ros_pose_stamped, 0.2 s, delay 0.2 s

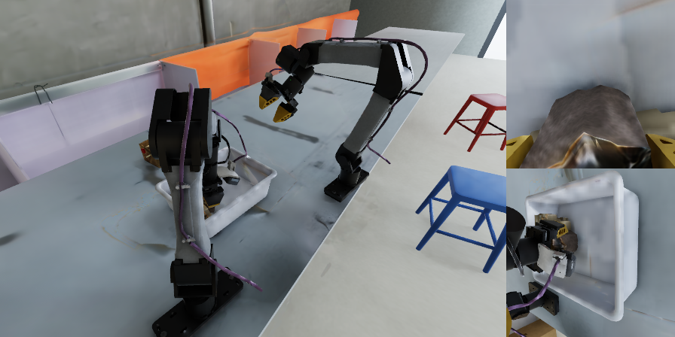R 265 -178 238, 22 69 -69, 2 -71 -71, 92. L 245 114 51, 2 12 -99, -98 22 1, 60. Camera -279 418 601, 58 -56 -60, -69 -72 0
right_pose: {position: {x: 0.2648, y: -0.1781, z: 0.2375}, orientation: {x: -0.918, y: 0.030, z: -0.106, w: 0.381}}
right_gripper: {position: 0.0924}
left_pose: {position: {x: 0.2447, y: 0.1143, z: 0.0506}, orientation: {x: -0.622, y: 0.780, z: 0.043, w: 0.045}}
left_gripper: {position: 0.0595}

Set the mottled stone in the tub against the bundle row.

right_pose: {position: {x: 0.2650, y: -0.1783, z: 0.2373}, orientation: {x: -0.918, y: 0.030, z: -0.106, w: 0.381}}
right_gripper: {position: 0.0930}
left_pose: {position: {x: 0.2471, y: 0.1154, z: 0.0515}, orientation: {x: -0.627, y: 0.777, z: 0.043, w: 0.047}}
left_gripper: {position: 0.0460}
